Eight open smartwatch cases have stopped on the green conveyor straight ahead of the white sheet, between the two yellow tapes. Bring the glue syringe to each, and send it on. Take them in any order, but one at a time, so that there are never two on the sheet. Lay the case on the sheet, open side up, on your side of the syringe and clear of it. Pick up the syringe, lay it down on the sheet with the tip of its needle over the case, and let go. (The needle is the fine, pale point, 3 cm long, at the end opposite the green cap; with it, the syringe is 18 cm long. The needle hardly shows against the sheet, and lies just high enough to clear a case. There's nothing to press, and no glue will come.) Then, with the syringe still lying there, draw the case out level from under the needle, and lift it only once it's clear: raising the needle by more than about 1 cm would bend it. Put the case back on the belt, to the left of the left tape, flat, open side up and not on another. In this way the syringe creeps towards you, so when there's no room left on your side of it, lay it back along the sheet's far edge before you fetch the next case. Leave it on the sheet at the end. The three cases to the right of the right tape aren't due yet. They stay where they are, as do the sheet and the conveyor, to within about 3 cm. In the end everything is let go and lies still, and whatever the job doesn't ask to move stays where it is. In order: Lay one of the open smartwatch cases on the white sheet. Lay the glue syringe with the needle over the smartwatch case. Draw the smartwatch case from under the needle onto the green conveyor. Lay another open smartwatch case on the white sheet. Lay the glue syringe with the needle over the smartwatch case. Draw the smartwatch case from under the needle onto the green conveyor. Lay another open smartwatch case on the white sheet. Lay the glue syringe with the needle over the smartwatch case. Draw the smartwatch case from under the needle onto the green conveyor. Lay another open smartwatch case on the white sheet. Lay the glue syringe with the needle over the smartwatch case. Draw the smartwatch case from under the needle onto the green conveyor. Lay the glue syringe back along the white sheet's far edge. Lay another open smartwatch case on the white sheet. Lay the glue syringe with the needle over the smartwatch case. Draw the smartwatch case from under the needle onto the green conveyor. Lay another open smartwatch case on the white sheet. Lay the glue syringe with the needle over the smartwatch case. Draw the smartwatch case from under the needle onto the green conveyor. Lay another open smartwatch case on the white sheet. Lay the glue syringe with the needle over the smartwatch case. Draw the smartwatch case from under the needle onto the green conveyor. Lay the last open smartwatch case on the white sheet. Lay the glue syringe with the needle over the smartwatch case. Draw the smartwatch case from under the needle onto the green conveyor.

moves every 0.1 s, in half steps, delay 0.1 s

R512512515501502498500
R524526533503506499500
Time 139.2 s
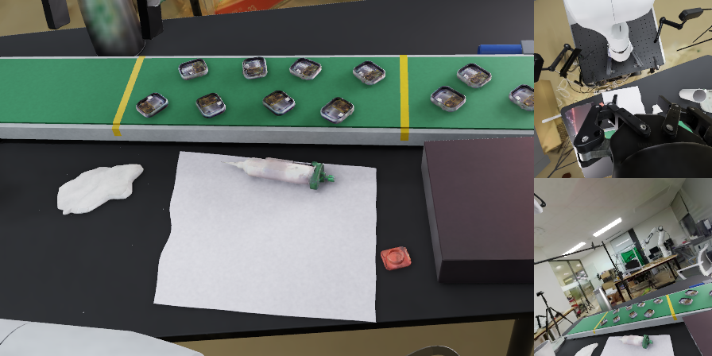C550 R457581355496595470406507534088e446517259

R538542552504510498500
R550552565507512497500
R557558569505514496500
R559560571506514494500
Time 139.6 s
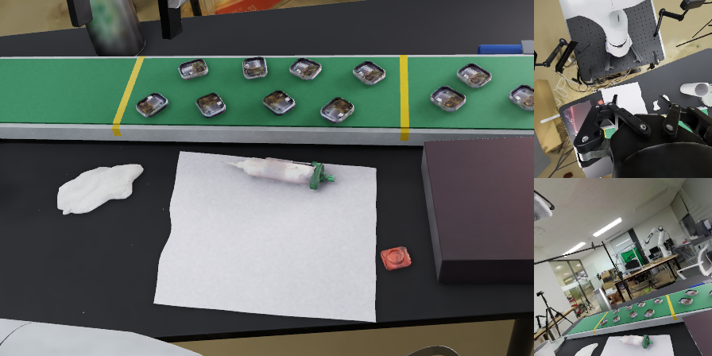C550 R462587362494596472407505538088e447515264

R559558571506514494500
R559556571507514493500
R559554571507514493500
R560552572506514492500
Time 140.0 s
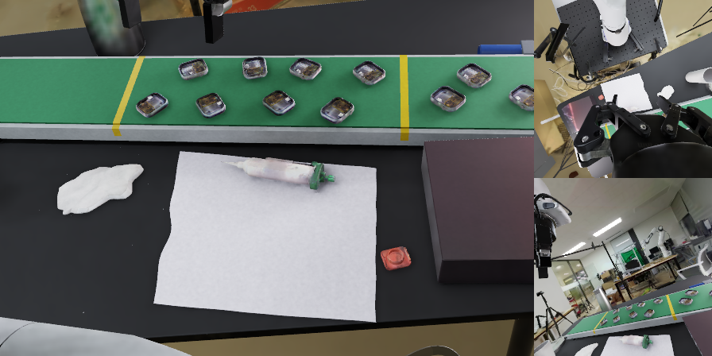C550 R468595371494597475410505542088e448514272

R559550573504514493500
R560550576504516493500
R562548580506516494500
R562548580506516494500
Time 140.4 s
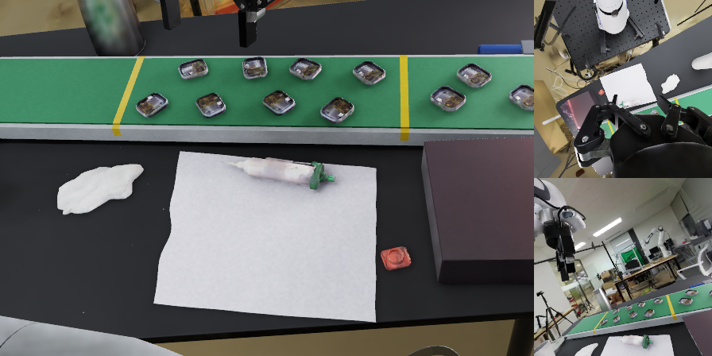C550 R475603380494597478412505548088e450513281

R563548578506514494500
R562548580506514494500
R560550579506514494500
R559550581506514494500
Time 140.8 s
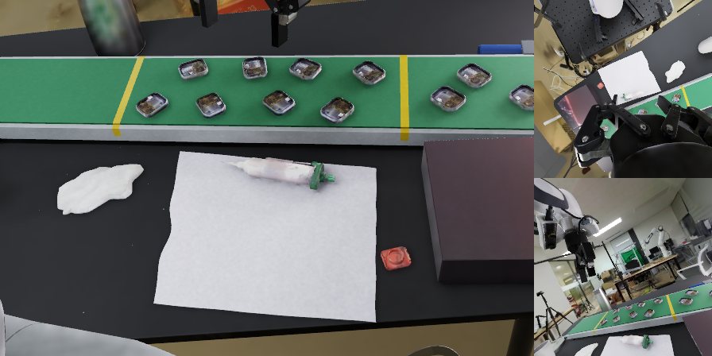C550 R482611390494598482415505553088e453513291

R559550581506516494500
R559550581506516494500
R559550581506516494500
R558550582506516494500
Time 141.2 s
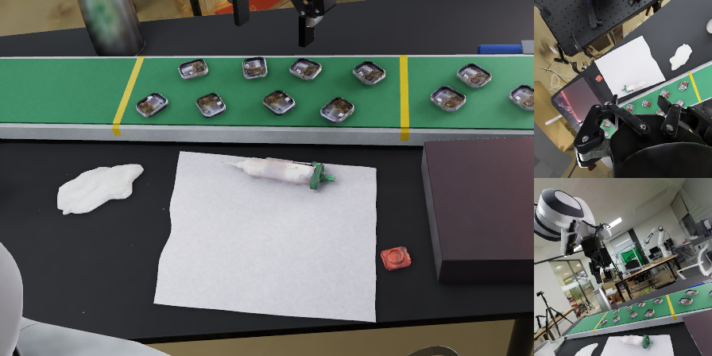C550 R490619400495599485419505558088e456515302

R558550582506516494500
R558550582507514497500
R557552584507514497500
R559552585508516498500
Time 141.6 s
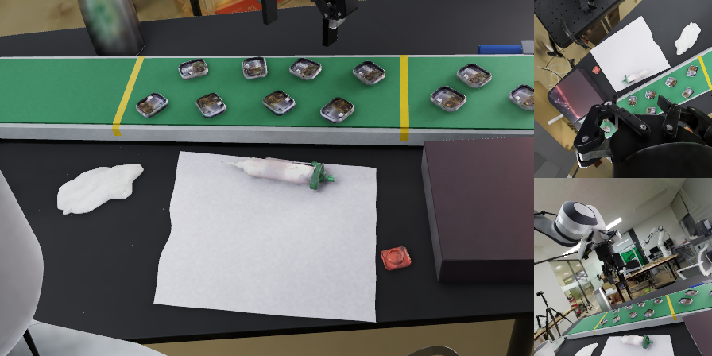C550 R497627409497599487422506563088e460518312

R556552586508516498500
R556552586508516498500
R556552586508516498500
R555552587508516498500
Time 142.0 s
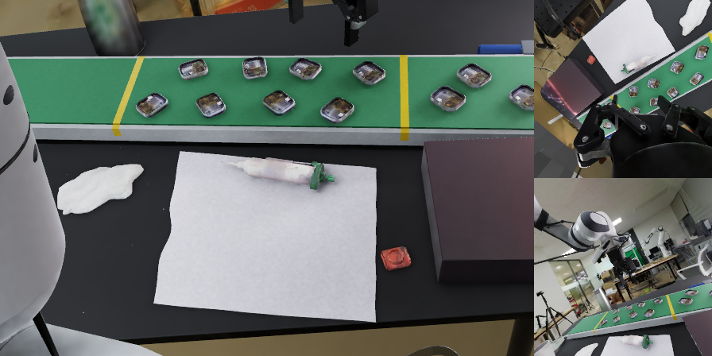C550 R504634419498600490426505567088e464523322

R555554587508516498500
R555554587508516498500
R556554586508516498500
R557554587510516499500
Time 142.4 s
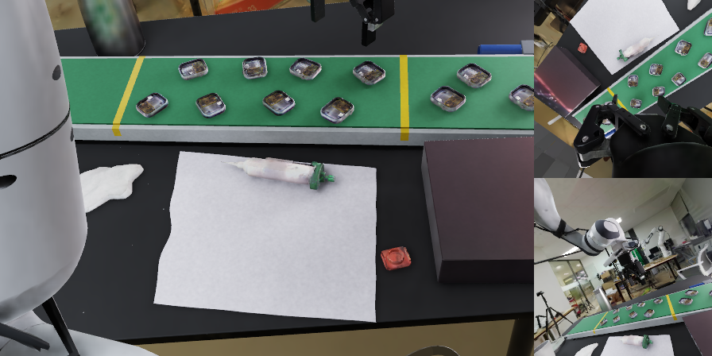C550 R511642429499600493430504572088e467530332

R556556586511518498500
R554556584511520498500
R540542566508518498500
R533544556507512500500
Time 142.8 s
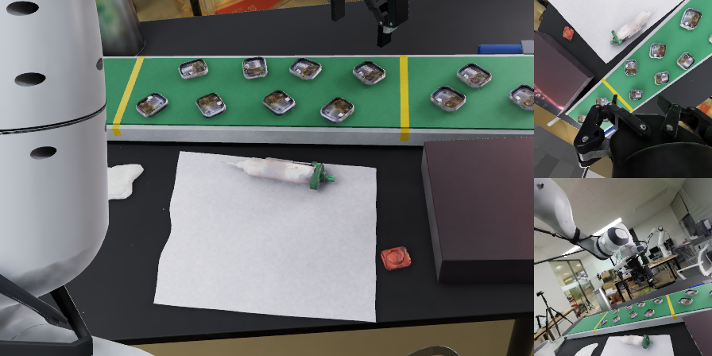C550 R518651438500600497436503577088e471538340

R527542547506508502500
R525542541504506501500
R523534534504506501500
R519532529504504501500
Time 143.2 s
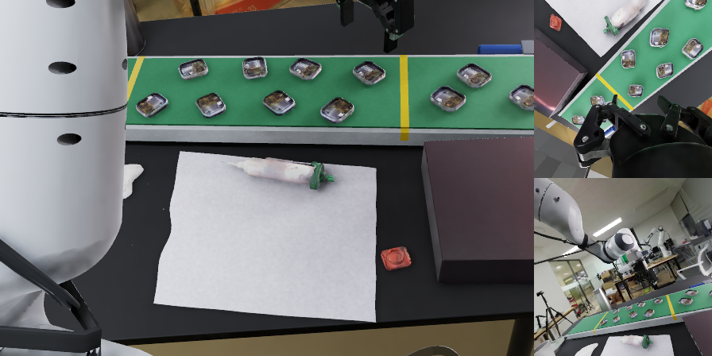C550 R521657443501600498438502578088e473544345

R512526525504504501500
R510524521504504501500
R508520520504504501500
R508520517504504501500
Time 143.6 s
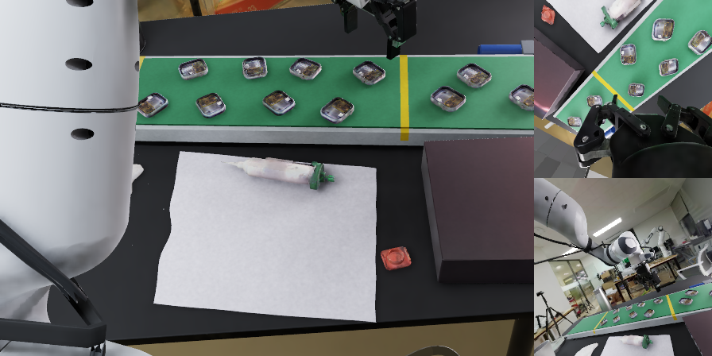C550 R522661444501600498438503578088e474548347

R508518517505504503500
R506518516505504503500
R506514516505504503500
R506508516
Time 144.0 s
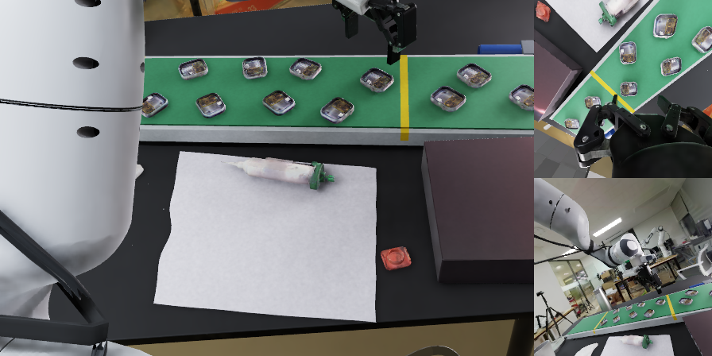C550 R523664445501600498438502579088e475549348

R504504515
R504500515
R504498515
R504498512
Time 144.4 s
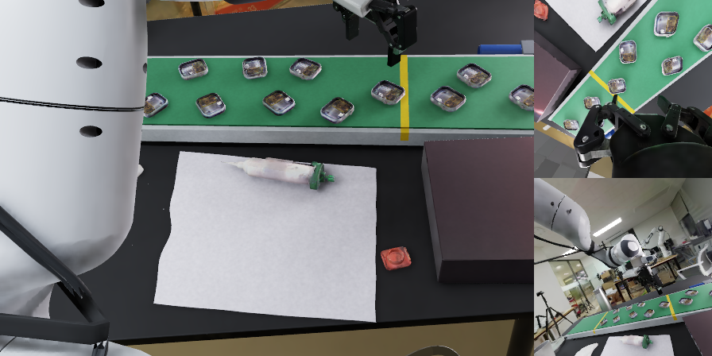C550 R523665445501600498438502579088e475550348

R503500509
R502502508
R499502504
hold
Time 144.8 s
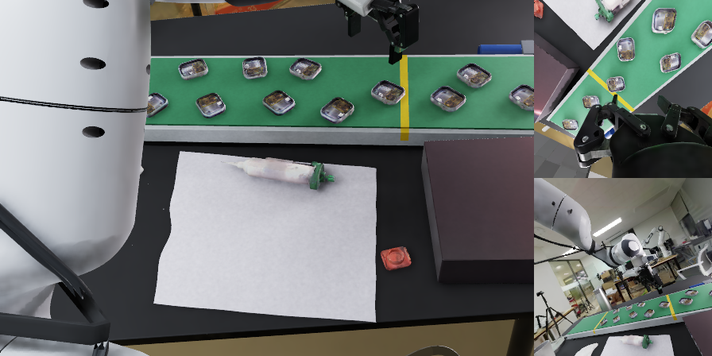C550 R524665447500600499439500580088e476551348

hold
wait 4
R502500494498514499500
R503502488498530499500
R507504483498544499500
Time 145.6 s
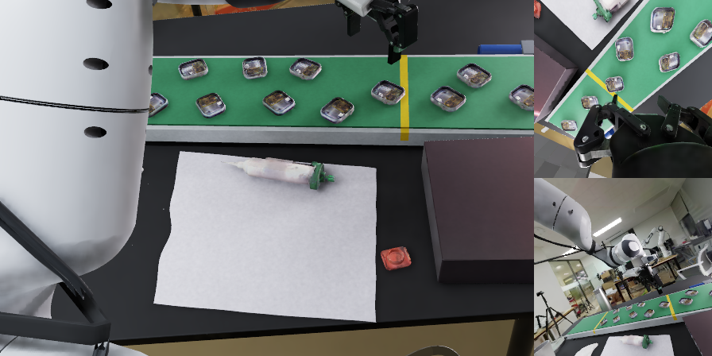C550 R523665447499600500443500582088e476551348

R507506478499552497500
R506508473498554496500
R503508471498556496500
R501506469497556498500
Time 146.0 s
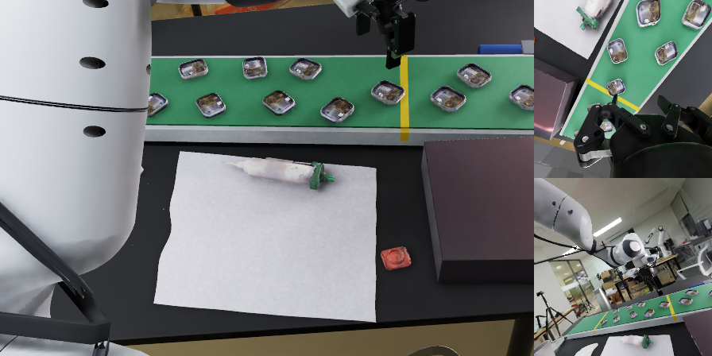C550 R525666446499600500462499592088e476551349

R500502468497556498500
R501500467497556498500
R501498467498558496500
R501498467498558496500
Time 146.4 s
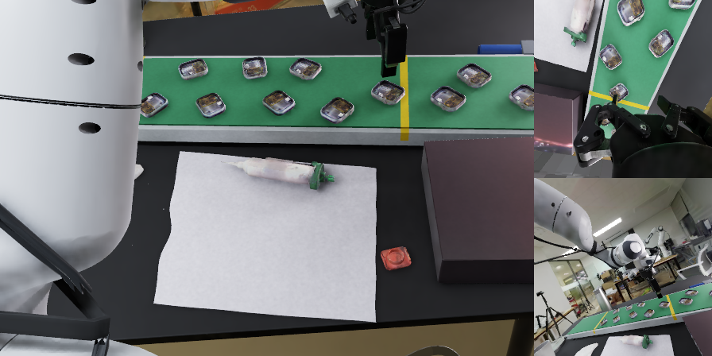C550 R526668444499600500488500599088e474551349

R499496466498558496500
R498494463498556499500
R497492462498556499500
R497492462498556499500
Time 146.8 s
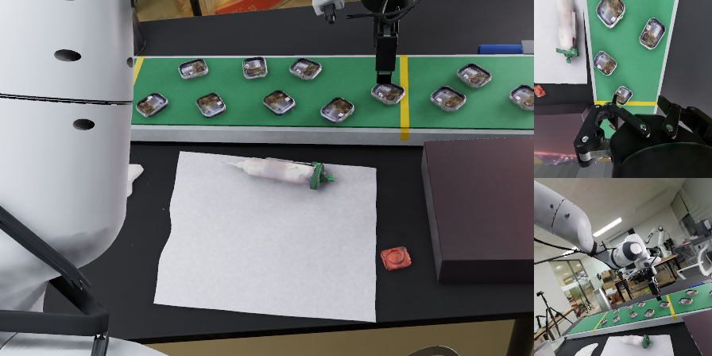C550 R527669442499600500515500599088e473550349

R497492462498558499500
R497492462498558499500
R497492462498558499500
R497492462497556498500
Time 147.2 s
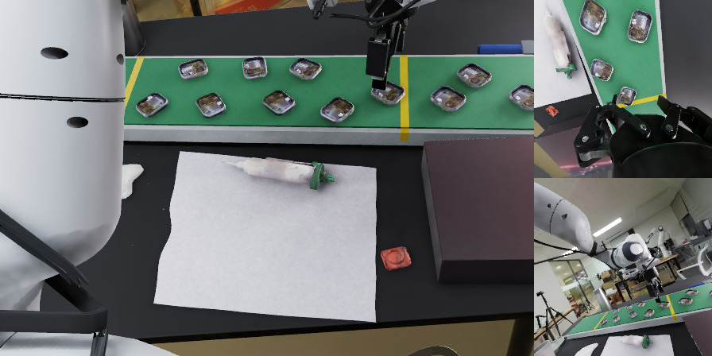C550 R528670439499600500544501590088e471550349

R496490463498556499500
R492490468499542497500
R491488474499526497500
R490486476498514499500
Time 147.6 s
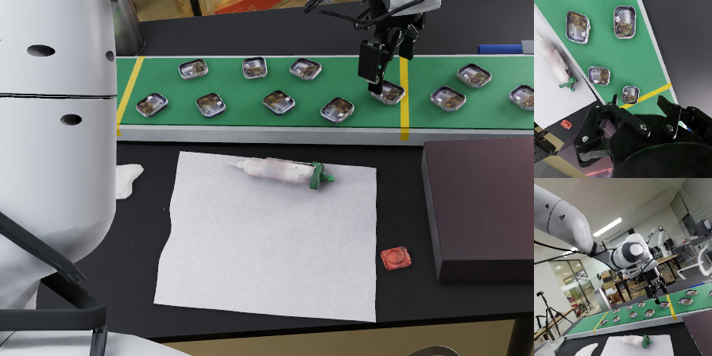C550 R529671437499600500561501579088e470549349

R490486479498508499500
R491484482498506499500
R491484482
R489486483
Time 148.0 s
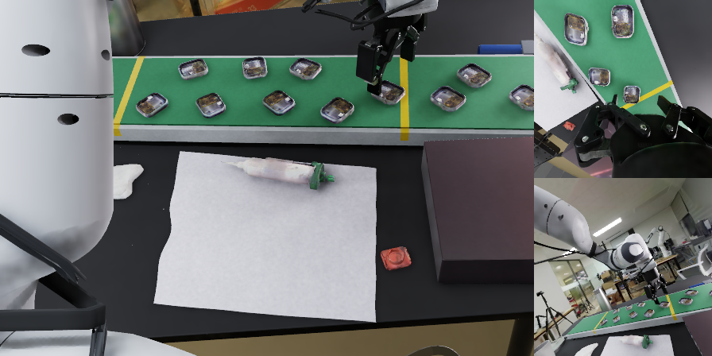C550 R529670436500600499564501577088e469548349

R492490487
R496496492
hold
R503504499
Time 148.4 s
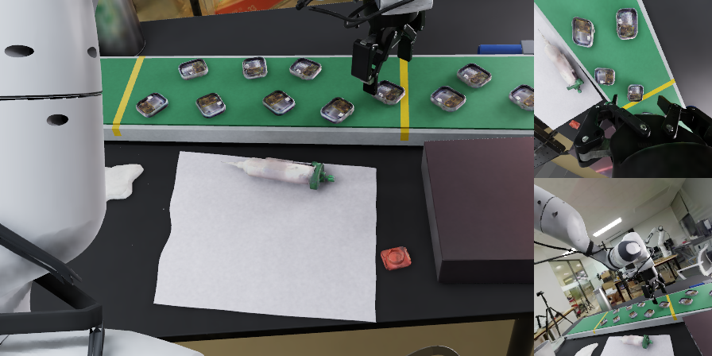C550 R527668434500600499565501576088e468546348

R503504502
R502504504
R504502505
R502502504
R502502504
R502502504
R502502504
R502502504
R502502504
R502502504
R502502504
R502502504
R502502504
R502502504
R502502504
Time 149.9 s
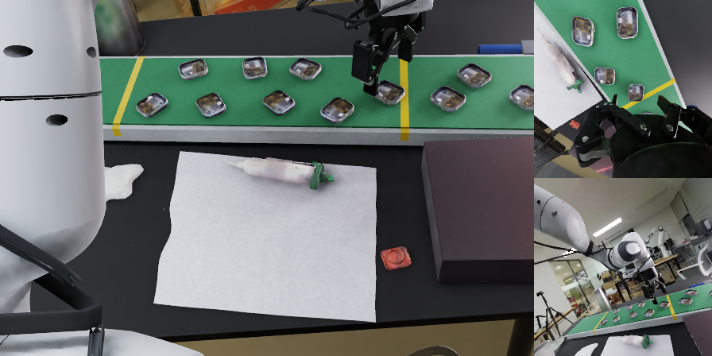C550 R528669434500600499565501576088e468546348

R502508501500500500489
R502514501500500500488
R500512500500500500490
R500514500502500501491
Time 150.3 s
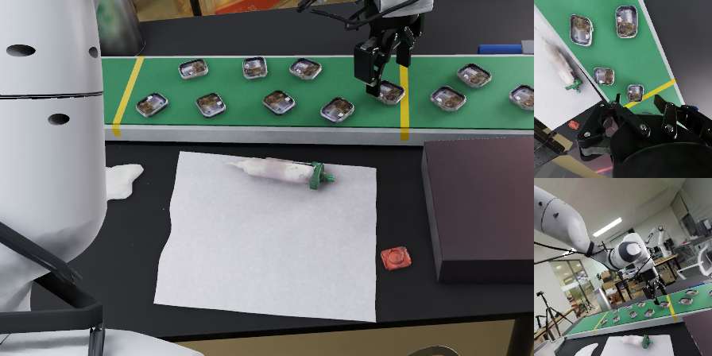C550 R528670434500600499565501576076e468547348

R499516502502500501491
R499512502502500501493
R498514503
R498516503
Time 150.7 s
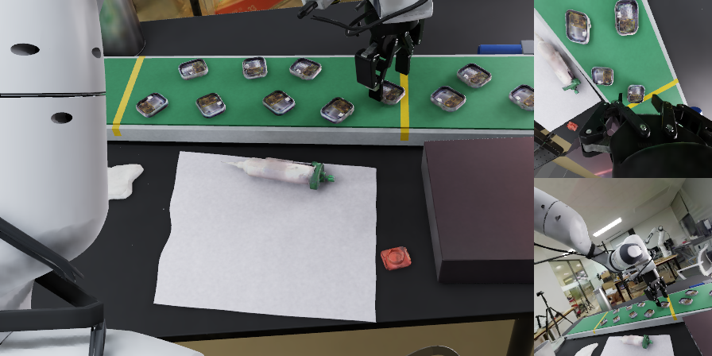C550 R528672434501600499565501576068e468548349

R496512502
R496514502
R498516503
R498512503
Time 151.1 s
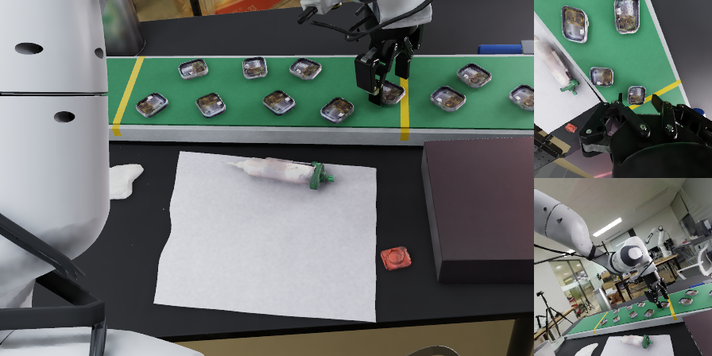C550 R528674434501600498565501576068e468549350

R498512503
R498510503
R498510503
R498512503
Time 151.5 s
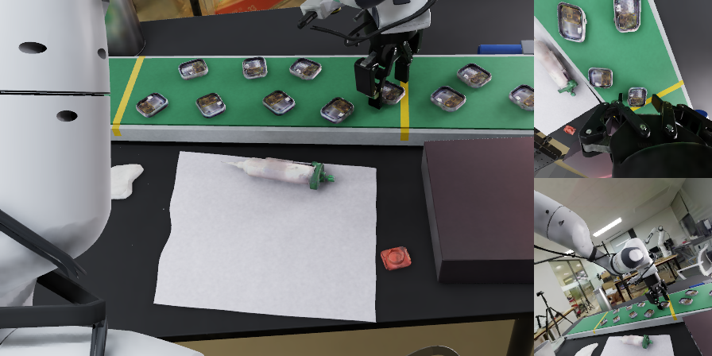C550 R528676434501600498565501576068e468550350

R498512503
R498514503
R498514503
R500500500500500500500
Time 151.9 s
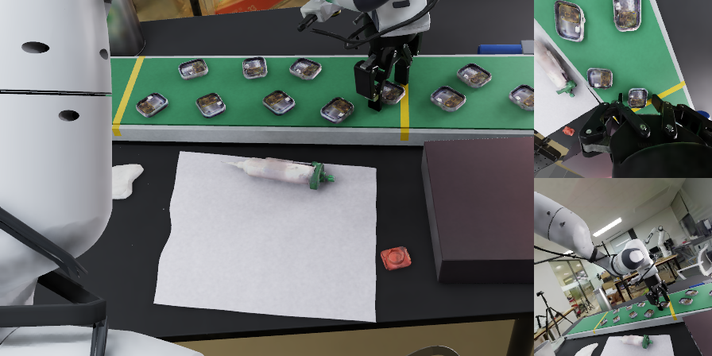C550 R528677434501600498565501576068e468551351

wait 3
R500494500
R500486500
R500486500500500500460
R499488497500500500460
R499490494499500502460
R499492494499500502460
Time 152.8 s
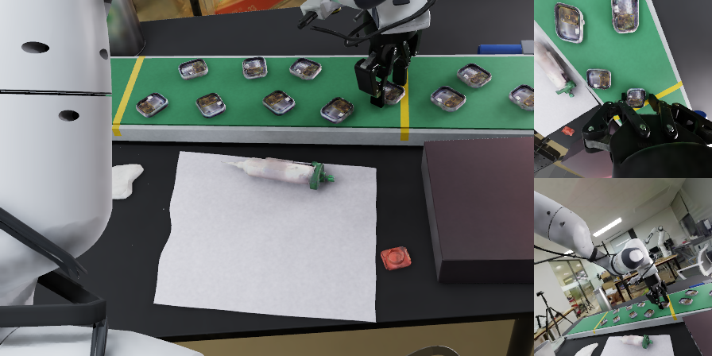C550 R528676435501600499565500576052e468551351

R500496493500500500460
R500498493498500499461
R500498493498500499461
R500498493498500499461
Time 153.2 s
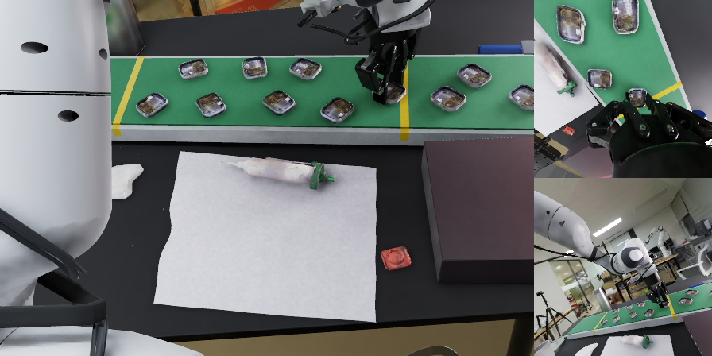C550 R528675435501600499565500576039e468550350

R500498493
R500498493
R500498493
R500498493
R497474493
R497452493
R476438486499498502490
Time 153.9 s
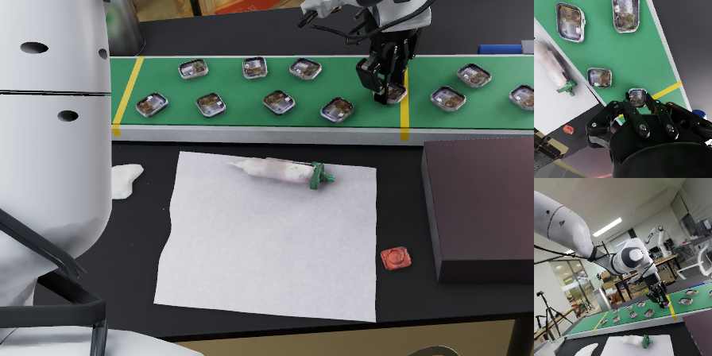C550 R529675435502600498565500576039e468550350

R453434476501492503490
R426450463498488503490
R407470452498482503490
R400486448498480503490
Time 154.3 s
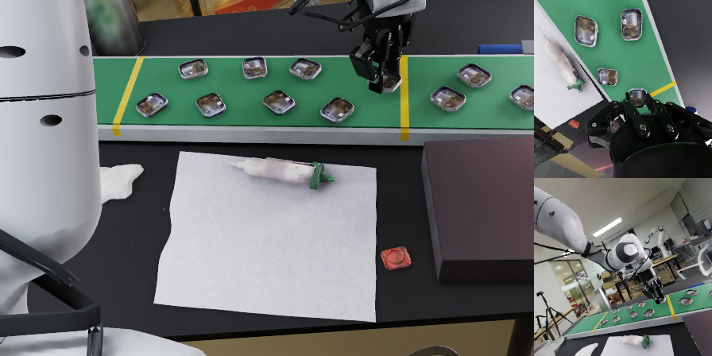C550 R524668433502600499562500578039e466544346

R400496448501478503490
R405498448502476501490
R408496450503474502490
R407494452503474502490
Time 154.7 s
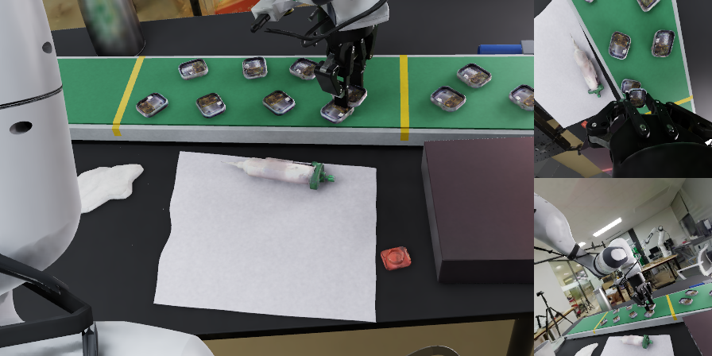C550 R511668426501600497555502584039e460537342

R407492455503474502490
R407492455503476502490
R409492456505476503490
R409494456505476503490
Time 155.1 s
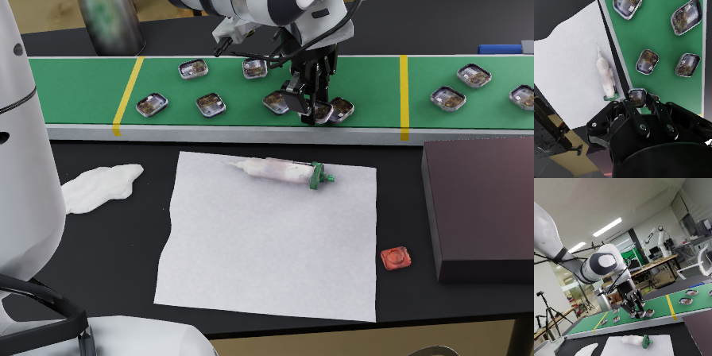C550 R497669420501600497545502589039e456532337

R412492455506476502490
R412492455504476501490
R411492457504476501490
R411492457503476502490
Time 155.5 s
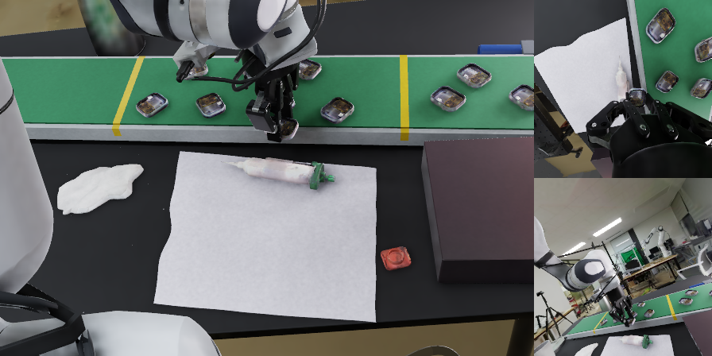C550 R484670414501600497536502593039e453528332

R412492458503476502490
R414494459503474502490
R416496460506474502490
R421506464506474502490
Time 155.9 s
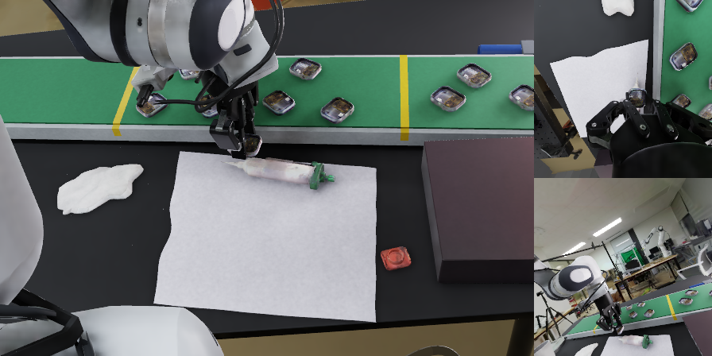C550 R471671407501600497525503597039e450525327

R425518464505474503490
R451514477503482502490
R467526485503488502490
R480532494504494501490
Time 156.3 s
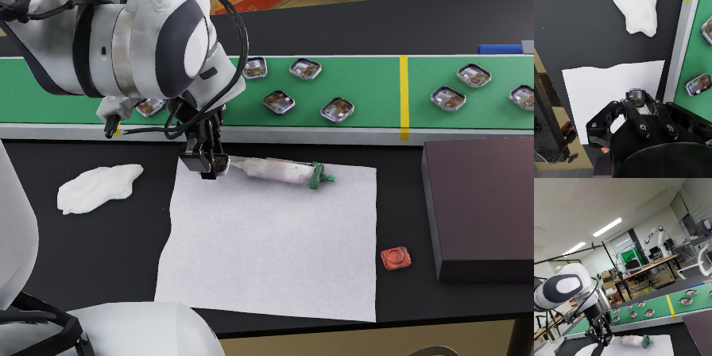C550 R460674402500600498515502599039e448524325

R482538498
R486536503
R490538508
R494534513
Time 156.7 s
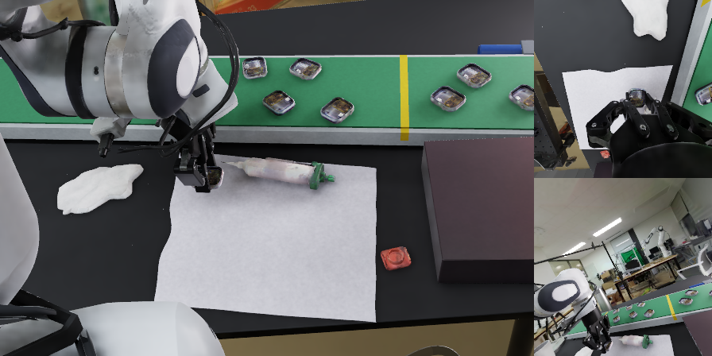C550 R458678399501600498512501599039e447525327

R496532514
R498530513
R499528516
R501522517
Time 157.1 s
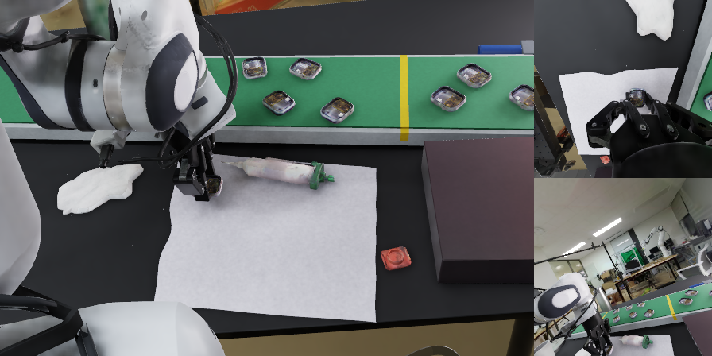C550 R457682398501600498512501599039e446527329

R502522518
R504522519
R503520521
R503516521
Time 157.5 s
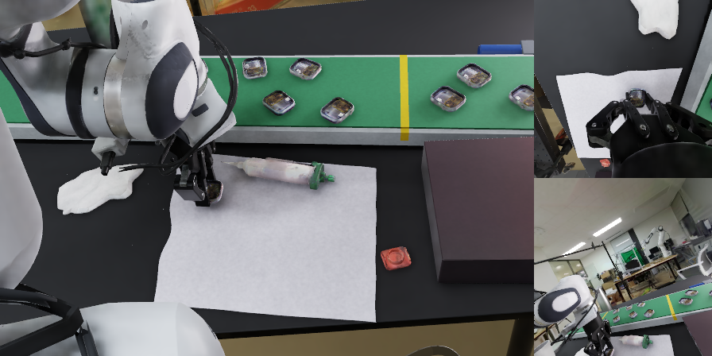C550 R457685398501600498512501599039e446528331

R502512523
R502508523
R502506523
R503506521
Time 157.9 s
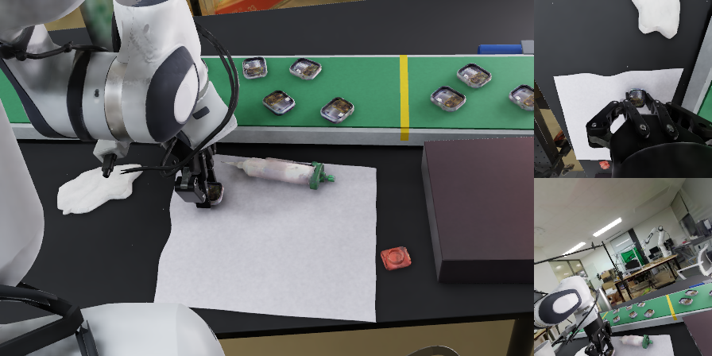C550 R457686399501600499512501599039e446529332

R503506514
R501504506
hold
hold
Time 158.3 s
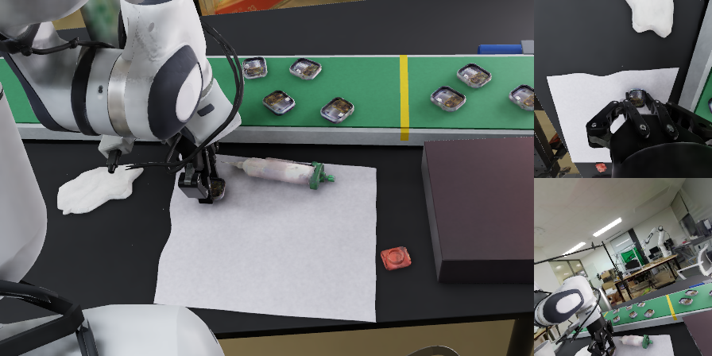C550 R457687401500600500512500599039e446530334

hold
hold
hold
hold
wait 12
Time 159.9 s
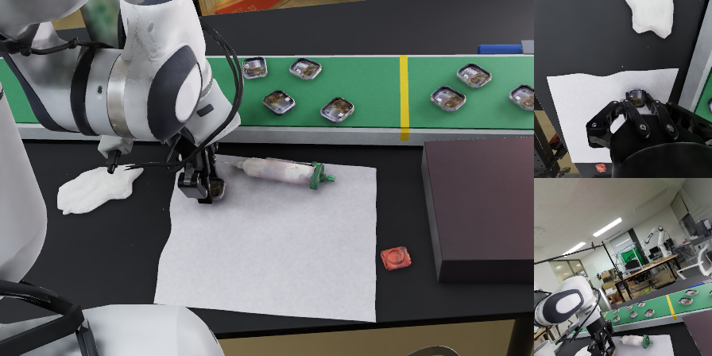C550 R457686401500600500512500599039e446530334

hold
hold
R499502502500500500515
R499502502500500500515
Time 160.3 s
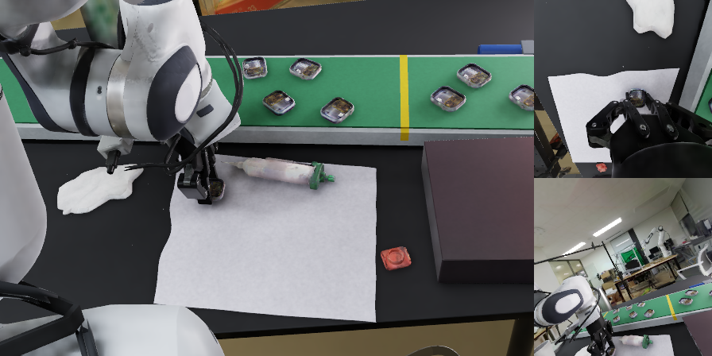C550 R457686400500600500512500599039e446530333

R499502502500500500515
R499502502500500500510
R499502502
R499502502
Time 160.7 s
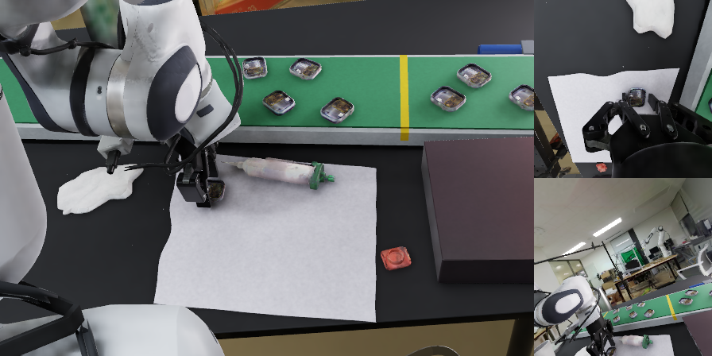C550 R457686400500600500512500599054e446529333

R499502502
R499502502
R499502502
R501502503
R499502502
R499502502
R501486503
R501470503
R512446503
R522426503
R548432501496506499500
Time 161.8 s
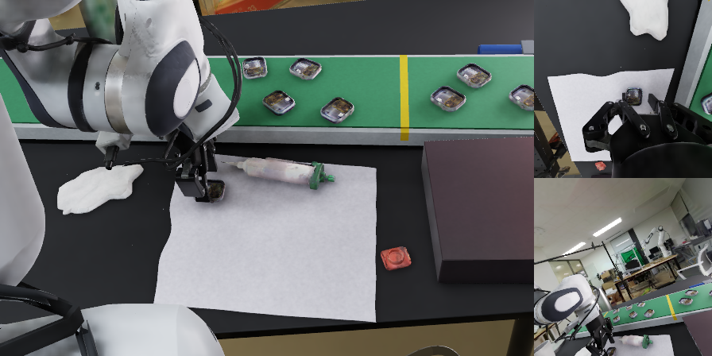C550 R457683402500600501512499599054e447528332

R570446499494512501500
R588468499493516500507
R595484501493516500507
R599494506493516500508
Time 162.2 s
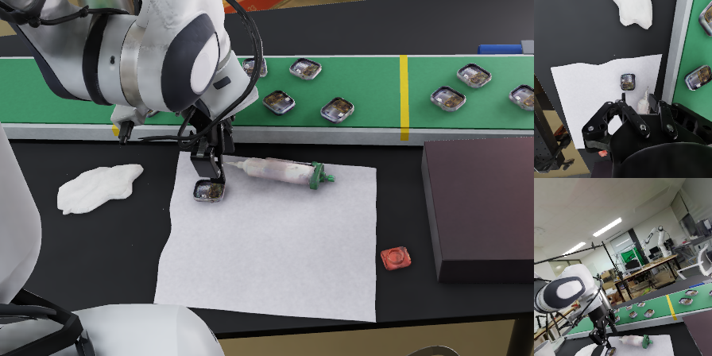C550 R466676404500600502518498598059e449525327

R597498510493514500500
R573502510493508500500
R561516510493506500500
R549528509494504501500
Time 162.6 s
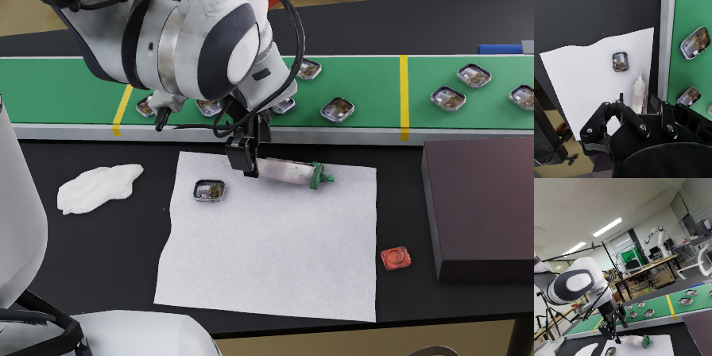C550 R478675405500600502526498596064e452526328

R543534507493504503500
R539532507493504503500
R527532506
R516532508
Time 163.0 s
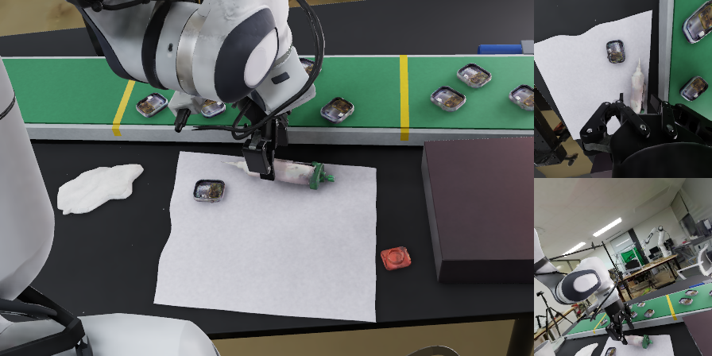C550 R484678405501600501529499596064e454528331

R507530507
R507530507
R507528507
R510528507
